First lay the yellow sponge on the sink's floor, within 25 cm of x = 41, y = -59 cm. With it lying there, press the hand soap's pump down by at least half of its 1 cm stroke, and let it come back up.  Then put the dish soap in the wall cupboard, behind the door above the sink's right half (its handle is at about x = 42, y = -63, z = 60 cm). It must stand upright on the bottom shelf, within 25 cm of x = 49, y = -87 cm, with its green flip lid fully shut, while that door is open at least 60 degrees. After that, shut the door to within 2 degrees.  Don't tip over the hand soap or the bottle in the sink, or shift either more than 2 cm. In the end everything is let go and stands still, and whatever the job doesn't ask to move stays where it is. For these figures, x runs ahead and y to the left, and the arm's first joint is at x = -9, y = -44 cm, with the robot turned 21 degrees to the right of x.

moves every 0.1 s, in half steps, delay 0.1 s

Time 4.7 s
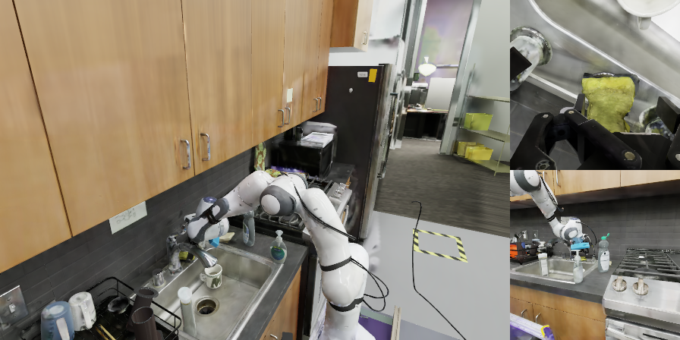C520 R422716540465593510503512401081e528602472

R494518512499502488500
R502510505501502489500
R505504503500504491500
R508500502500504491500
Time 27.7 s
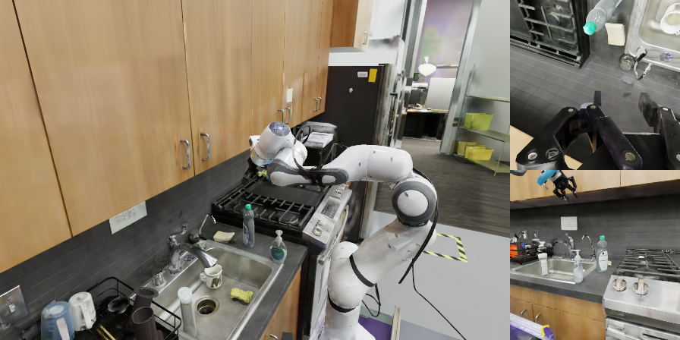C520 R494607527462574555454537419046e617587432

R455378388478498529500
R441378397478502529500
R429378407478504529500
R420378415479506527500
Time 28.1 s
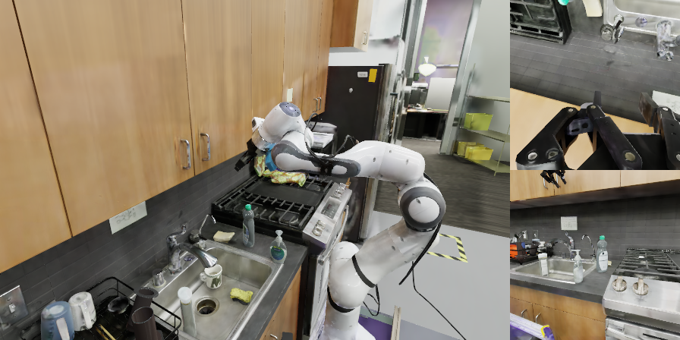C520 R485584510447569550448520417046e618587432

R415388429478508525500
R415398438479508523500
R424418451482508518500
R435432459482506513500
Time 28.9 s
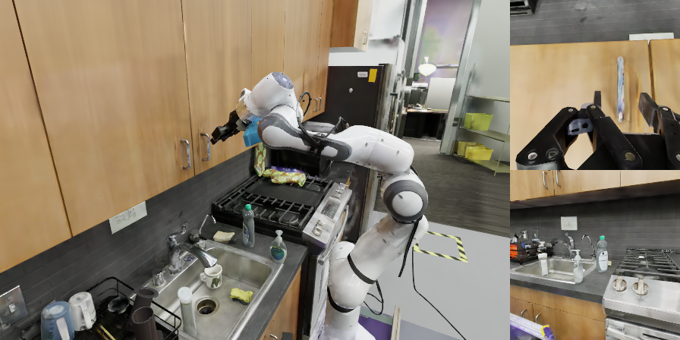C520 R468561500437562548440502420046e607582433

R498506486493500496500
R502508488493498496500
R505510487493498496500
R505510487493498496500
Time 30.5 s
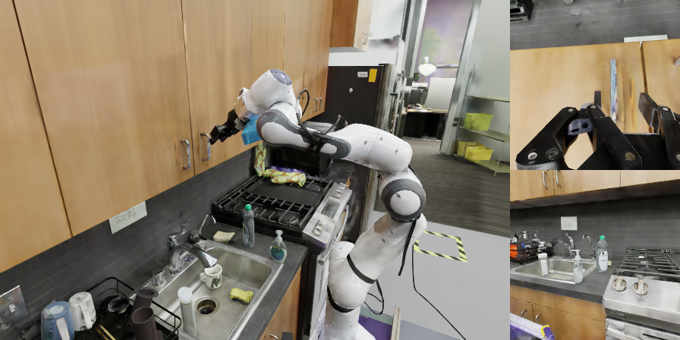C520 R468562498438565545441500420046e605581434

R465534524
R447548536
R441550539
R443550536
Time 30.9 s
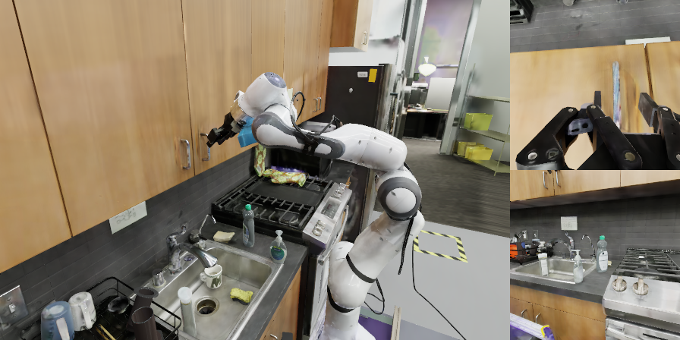C520 R463567502440566545440500420046e603580435

R459538526
R473524517
R486512509504498505500
R495504504504498505500
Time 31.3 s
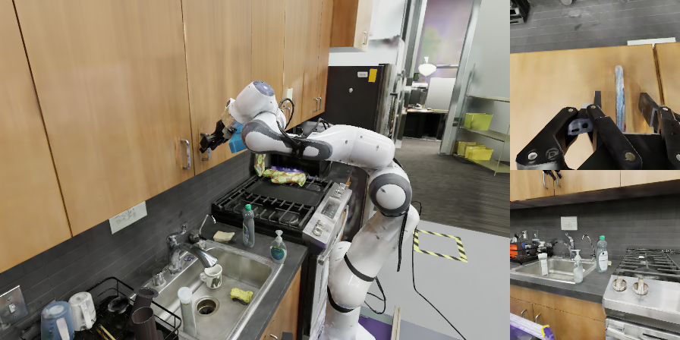C520 R458572506440567545440500420046e599579437

R499502502504498505500
R500502500504498505500
R500502500504498505460
R502502501504498505460
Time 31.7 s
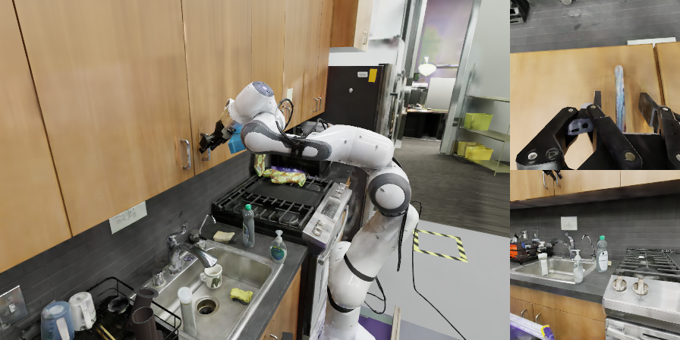C520 R457572506440566545440500420043e598579437

R504504502503500504460
R506504501504500502467
R508502502502500501476
R505502498502500501485
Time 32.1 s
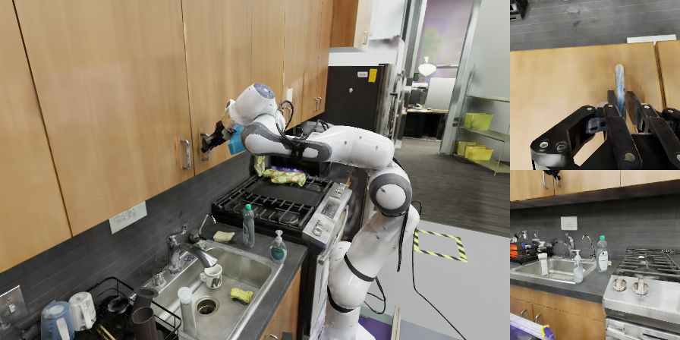C520 R457572506438565545441500420011e599579437

R500502496503500499489
R499502497501500498489
R497502496501500498489
R497502496
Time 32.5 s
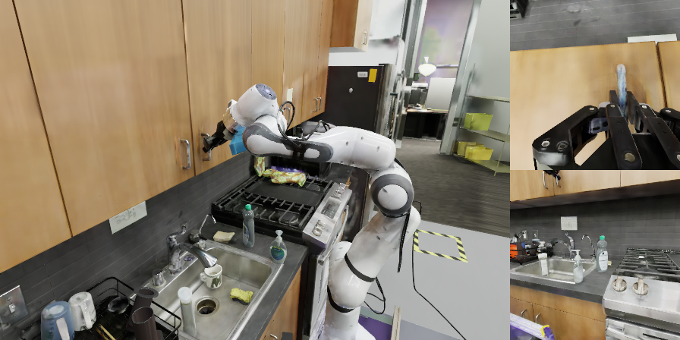C520 R458572506438564545441500419012e600579436

R497502496
R497502496
R497502496
R497502496
R497502496
R497502496
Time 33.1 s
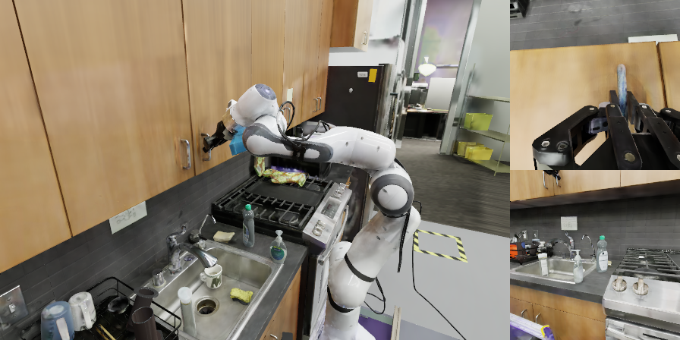C520 R458572506438564546441500419012e601579436

R497502496
R497502496
R497502496
R497502496
R497502496
R497502496
R497502496
R497502496
R497502496
R497502496
R508502493
R520502488498498499490
R549502476498494499490
R578502467498492499490
R618502456498486499490
R650502450497484501490
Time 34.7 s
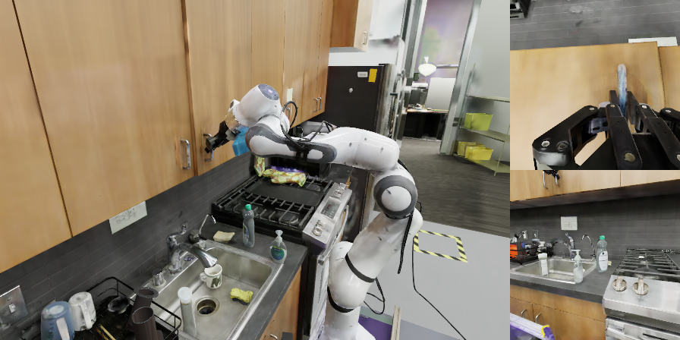C520 R465572503438564545443502418012e608582434

R672502452496482503490
R681502460495480504490
R683500470495478504490
R680500479495478504490
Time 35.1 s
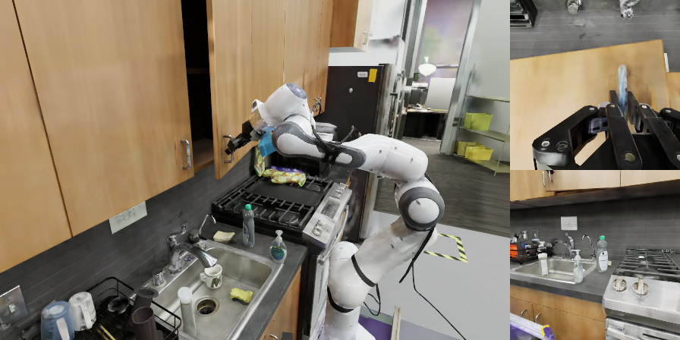C520 R486572499436565541448503415012e622590431

R675500493496478507490
R671500501496478507490
R667498513496476507490
R665498521496476507490
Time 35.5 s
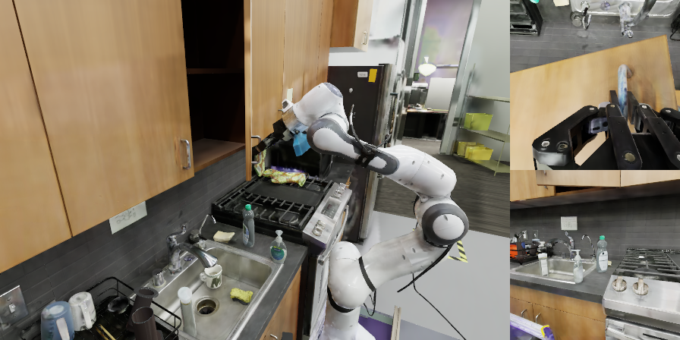C520 R513572499433566535456503410012e638604430

R660498532496476507490
R658498540496476507490
R655498549495478504490
R653498557495478504490
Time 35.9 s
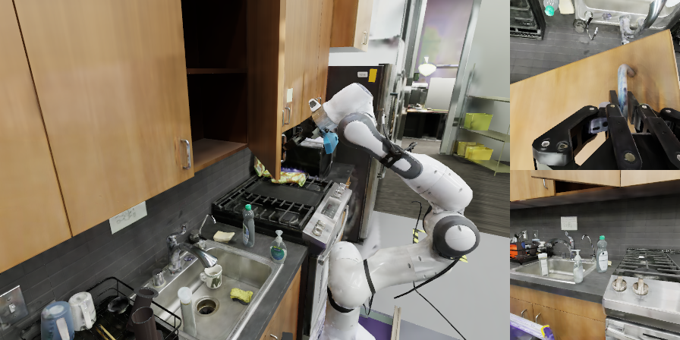C520 R535572505429565529464502407012e647614431

R650498567496478503490
R648498575496478503490
R640498582495478502490
R634498588495480502490
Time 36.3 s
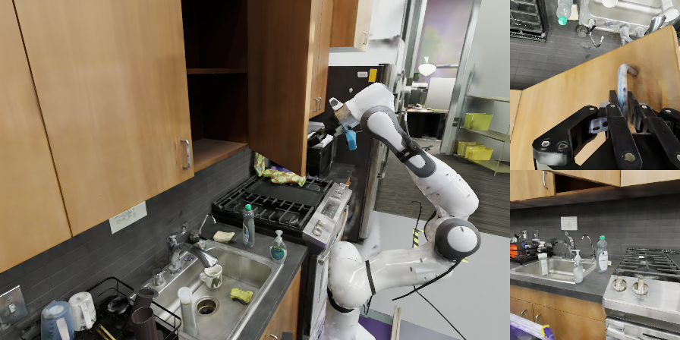C520 R552572513427564523472502404012e650618435

R616498584495484502490
R601498578497486501490
R578498563497490501490
R560498549496494500490
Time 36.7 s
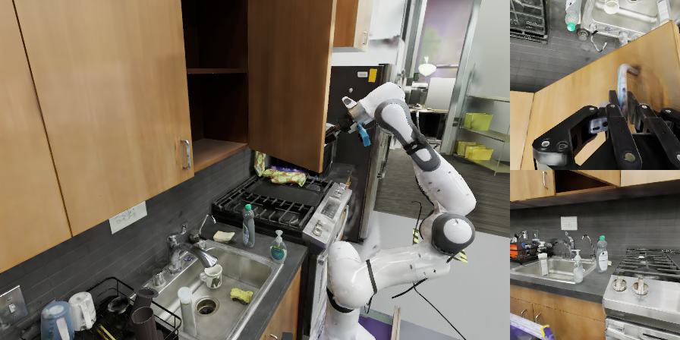C520 R565572523425564517480501402012e651620441

R543498534
R534498525
R528498519
R526498518
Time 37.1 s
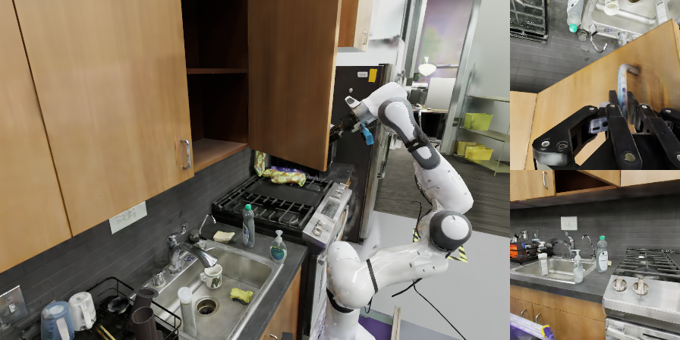C520 R567572525424564515481501402012e651620444

R526498518
R526498518
R525498517
R522498514
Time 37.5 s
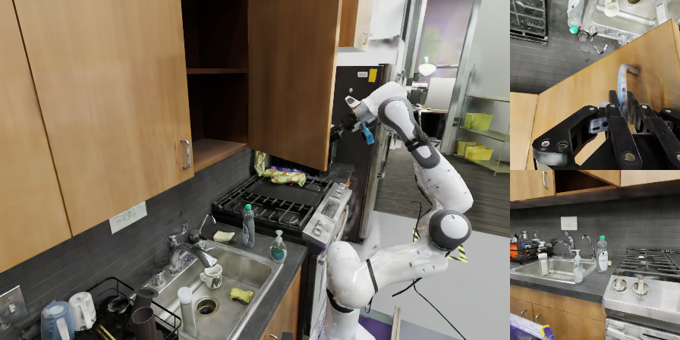C520 R568572526425564515481500402012e650619445

R520498513
R519498512
R516498508
R514498507
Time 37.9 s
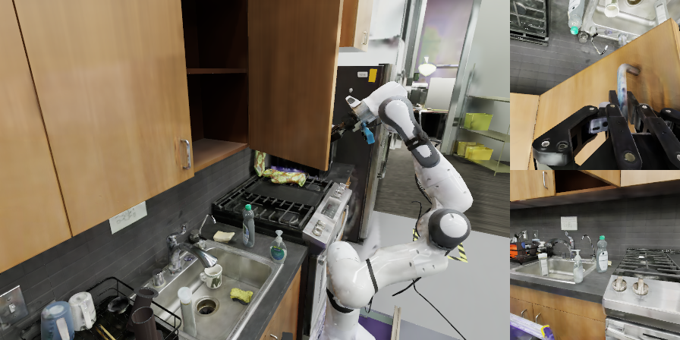C520 R569572527425564515481500402012e650619445

R514498507
R512498506
R512498506
R512498506
R512498506
R512498506
R512498506
R512498506
R512498506
R512498506500500500517
R512498506500500500517
R512498506500500500516
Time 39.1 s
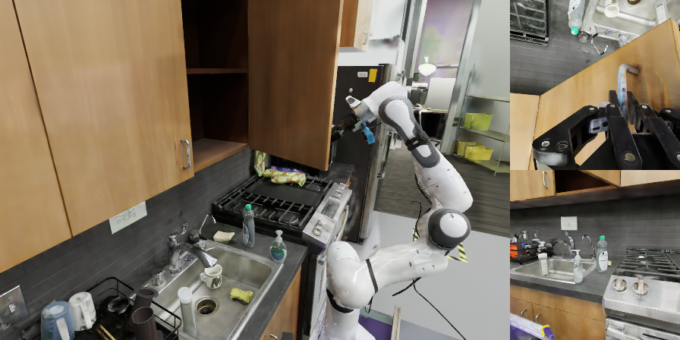C520 R570572527425565514481500402019e650619445

R505498507502500501508
R496502507
R490506506
R490506506
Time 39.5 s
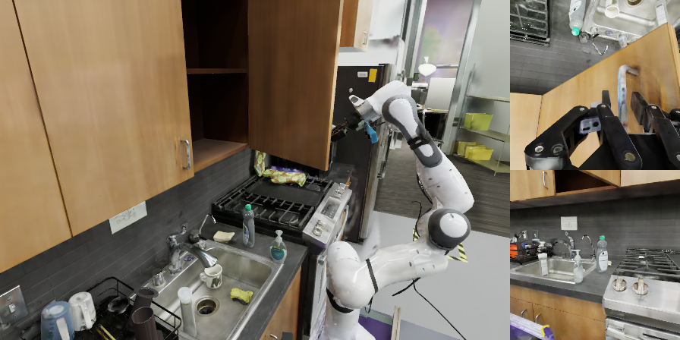C520 R572571527425564515481500402028e650619445

R490506506
R491504504
R494504503
R496500503
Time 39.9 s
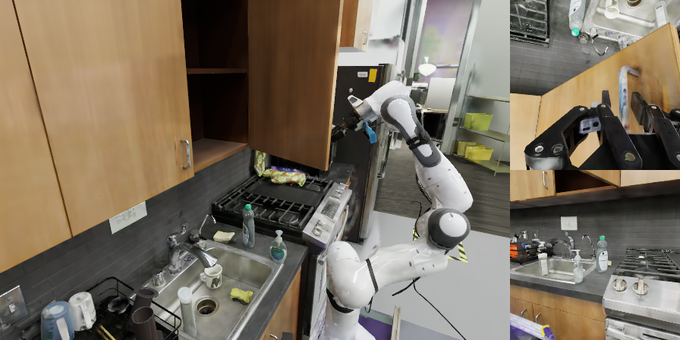C520 R571572527425565514481500402028e650619446

hold
R498498504
hold
hold
